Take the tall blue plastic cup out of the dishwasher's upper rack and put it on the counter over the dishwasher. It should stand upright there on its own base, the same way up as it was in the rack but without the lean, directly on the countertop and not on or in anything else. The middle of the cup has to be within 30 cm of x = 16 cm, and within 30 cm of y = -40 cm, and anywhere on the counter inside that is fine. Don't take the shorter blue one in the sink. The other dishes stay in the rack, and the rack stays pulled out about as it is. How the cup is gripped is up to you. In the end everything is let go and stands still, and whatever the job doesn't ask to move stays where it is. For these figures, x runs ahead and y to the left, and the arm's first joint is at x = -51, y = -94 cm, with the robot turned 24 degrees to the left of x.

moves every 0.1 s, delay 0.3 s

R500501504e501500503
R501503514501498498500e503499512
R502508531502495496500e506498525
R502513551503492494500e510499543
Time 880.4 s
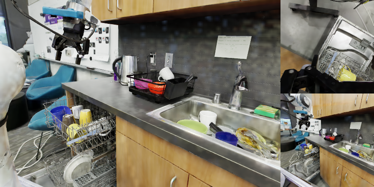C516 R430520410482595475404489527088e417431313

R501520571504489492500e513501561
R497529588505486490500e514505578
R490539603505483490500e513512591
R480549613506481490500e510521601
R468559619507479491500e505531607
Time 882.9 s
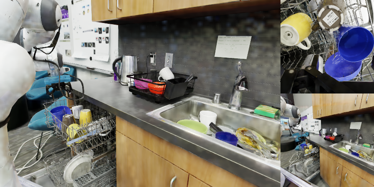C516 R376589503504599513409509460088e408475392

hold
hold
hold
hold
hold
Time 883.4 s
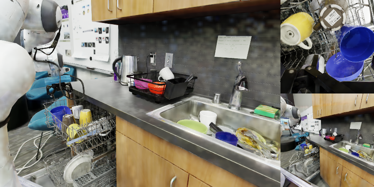C516 R376590503505599513409510460088e408476392

hold
hold
R501514501500500500460
R502527502500500501460
R502536503500500501460
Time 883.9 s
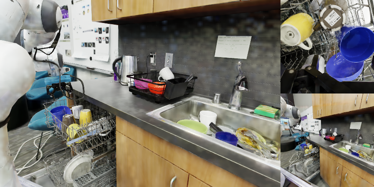C516 R376590503505599512409510460088e408476392

R501532506501500501465
R500529509502500501474
R499523510503500501483
R499520511503500501492
R499517510503500500500
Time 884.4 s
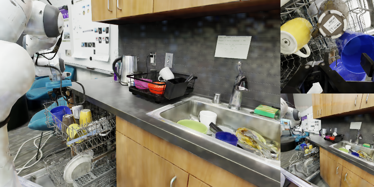C516 R378598502506599510409509461053e409481394

R500515510503499500500
R500513510503499500500
R499512509503499500500
R499511509503499500500
R499511508504499500500
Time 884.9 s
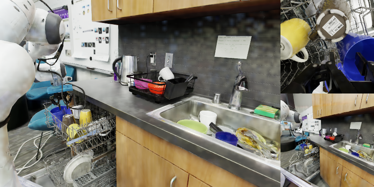C516 R378605503505599509408508461040e408486396

R499510508504499500500
R499507507503499500500
R500504507503499500500
R500502507503499500500
R500501506503499500500
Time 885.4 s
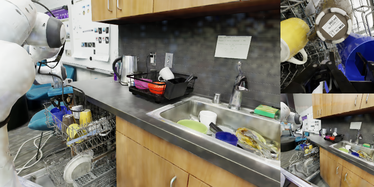C516 R378609503505599509408508461040e408489397

R500501506503499500500
R500501504
R500502503
hold
hold
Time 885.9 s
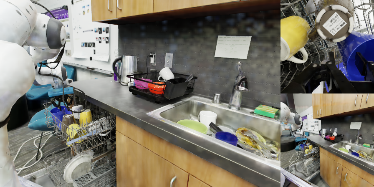C516 R378609505504599511408508461040e408489398

hold
hold
hold
hold
R500499499500500500460
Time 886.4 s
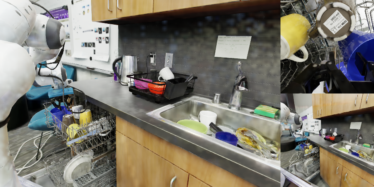C516 R378610505505599512409510460040e408490398

R499499499500500500460
R499499499500500500463
R499499499499500500472
R500499499499500500481
R500499499499500500490
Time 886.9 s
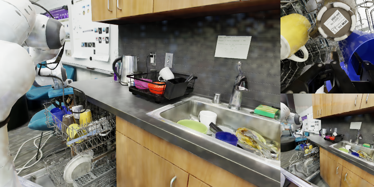C516 R378610505505599512409510460024e408490398

hold
hold
hold
hold
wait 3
R499494498
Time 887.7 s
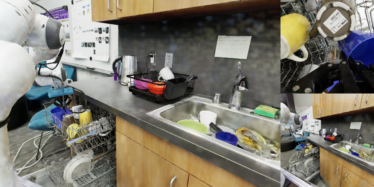C516 R377610505505599512409510460004e408490397

R499489497
R497477495
R495466493
R493451490
R492440485
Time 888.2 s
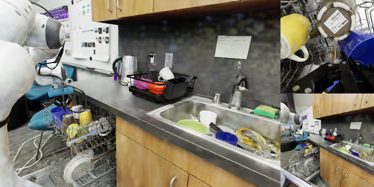C516 R378609505505599512409510460004e407489397

R491431480
R492425477
R495422476499501501496
R498422477499502501496
R508424480498505502496
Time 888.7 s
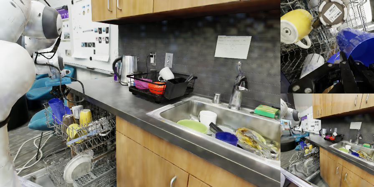C516 R375591506505599513409510460004e407480394

R516426482498508502496
R528431486498511503496
R537435489498514504496
R547443491497516505496
R553448493497517505496
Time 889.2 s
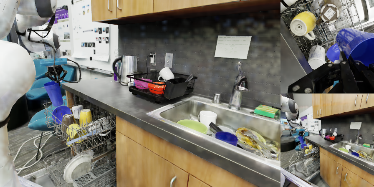C516 R375562502504599511407508464004e409465385

R552459496497517504496
R549468498498516504496
R545475500498515503496
R530485500499512502496
R531488501499512502496
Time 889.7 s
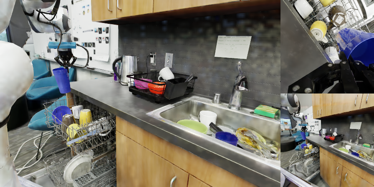C516 R393541501501600506402502480004e415457380

R534489502499513502496
R542487502499514502496
R535489502499511502496
R537491503499512502496
R539493503499512502496
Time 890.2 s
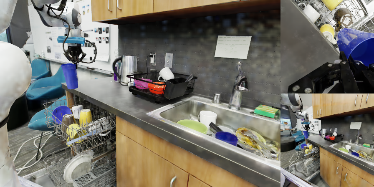C516 R406536501498600504400498492004e420455379

R545494504499513502496
R535497504499511501496
R537500506499511502496
R539504507499511502496
R545506509499512502496
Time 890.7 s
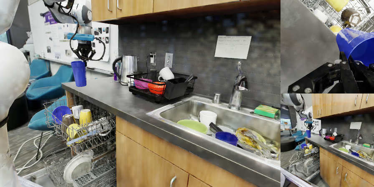C516 R420532501496600502400495503004e424456379

R536506508500510501496
R538510509500509501496
R539513509499509501496
R541515508499509501496
R535513508500508501496
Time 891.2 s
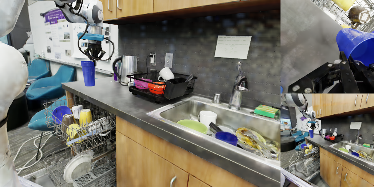C516 R434532501494600502401493512004e429458380

R530516508500506501496
R524517508500504501496
R521518507
R519517507
R518515507
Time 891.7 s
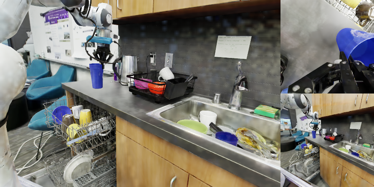C516 R445536502492600501402492519004e432461383

R516513507
R515511507
R514511508
R515511508
R515511508503501499496
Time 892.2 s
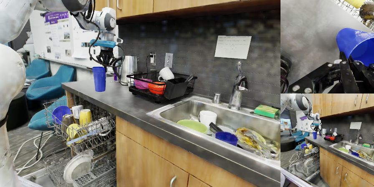C516 R449541502492600499402492520004e434464384

R513509509503501499496
R511507509503502499496
R509505508503502499496
R509504509503502499496
R509504509503502499496
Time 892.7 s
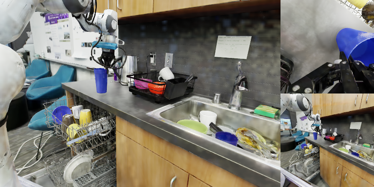C516 R451543502492600499402492520004e435465385

R509504508503502499496
R508504507
R506504505
R503502503
hold
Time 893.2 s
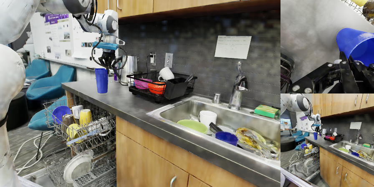C516 R452543503492600500402492520004e435465385

hold
R498499500
hold
hold
hold
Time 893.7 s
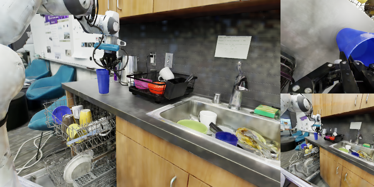C516 R454544504492600502403492521004e436466385

R501500498
R502500498
R502500498
R501500498
hold
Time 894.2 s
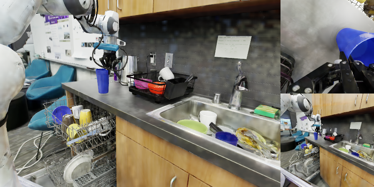C516 R453544505492600502403492521004e436466386

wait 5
R500503498
R500506498
R500507499
R500507500
R500507501
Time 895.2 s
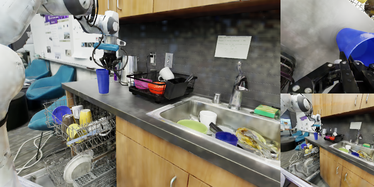C516 R453544504493600501403492521004e436466385

R500508502
R500509502
R500509503
R500509503
R501509503
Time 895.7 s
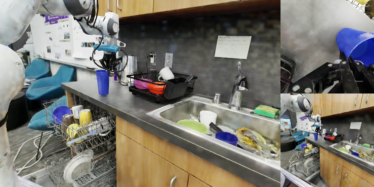C516 R453546504492600500403492521004e436466385

R501509503
R501510503
R501512502
R501512502
R500500500
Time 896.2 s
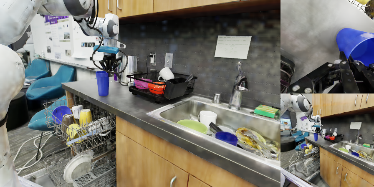C516 R453548504492600500403492521004e436466386

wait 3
R500500500500500500540
R500500500500500500540
R500499500500500500540
R500498500500500500540
R500490500500500500540
R500482500500500500540
R500466500500500500540
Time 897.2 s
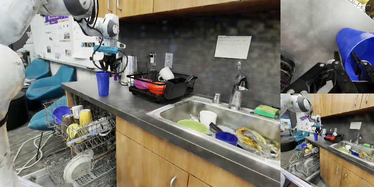C516 R453548504492600501403492521028e436466386

R500452499499500500539
R499440497498500500530
R499434497498500501522
R499451498498500501513
R499472499
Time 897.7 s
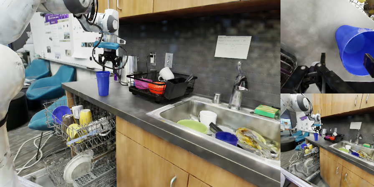C516 R453540504493600502403492521070e436465385

R499490500
R498500500
R498503500
R498502500
R499501502
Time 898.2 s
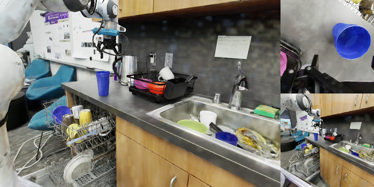C516 R454525504493600502403492521088e436464384

R499498503
R499496503
R499496502
R499497501
hold
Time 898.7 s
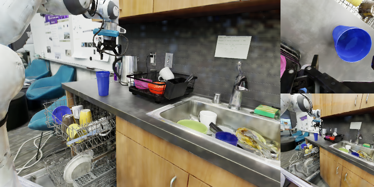C516 R453526503492600500403492521088e436466385

hold
hold
hold
hold
hold
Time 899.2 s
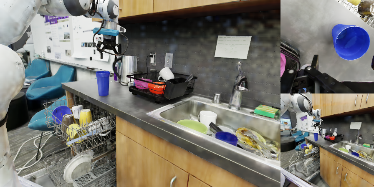C516 R453525504492600501403492521088e436466386

hold
hold
hold
hold
hold
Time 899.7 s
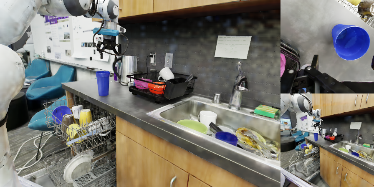C516 R453525504492600500403492521088e436466386

hold
hold
hold
hold
hold
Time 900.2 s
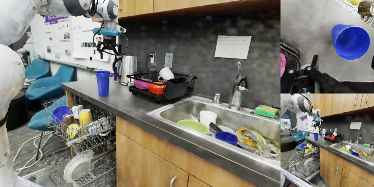C516 R453525504492600500403492521088e436466386

done
